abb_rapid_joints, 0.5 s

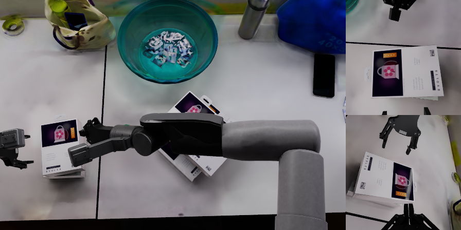R joints 83 12 -104 -94 45 21 4, 385 243 176, 24 79 -57, 84 13 53, 0. L joints -104 96 116 -95 -22 0 -69, 349 419 134, 19 -38 -91, -98 -16 -14, 69. Camera 147 -9 1021, 32 -1 -95, -2 -100 0
T_ROB_R: MoveAbsJ [83.2,12.3,-103.8,-94.5,44.9,20.9,4.5], vmax, fine, tool0;
T_ROB_R: g_MoveTo 0.0;
T_ROB_L: MoveAbsJ [-103.5,95.8,115.8,-94.9,-22.2,-0.5,-68.7], vmax, fine, tool0;
T_ROB_L: g_MoveTo 69.1;

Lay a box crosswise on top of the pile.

T_ROB_R: MoveAbsJ [80.3,11.2,-106.1,-91.7,42.9,18.4,3.2], vmax, fine, tool0;
T_ROB_L: MoveAbsJ [-102.9,95.2,116.8,-94.4,-22.5,-0.9,-67.3], vmax, fine, tool0;
T_ROB_L: g_MoveTo 70.3;
